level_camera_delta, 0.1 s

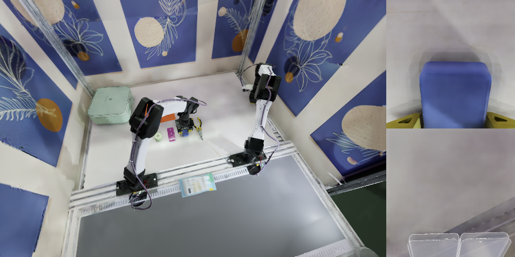R 451 807 818, 9 99 -7, 39 3 92, 86. L -45 804 528, -1 100 -1, 97 2 24, 36. Camera 813, 1 83 56, 100 -1 0

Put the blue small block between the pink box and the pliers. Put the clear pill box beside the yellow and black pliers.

R501499501495502502501 L500500500500500500464
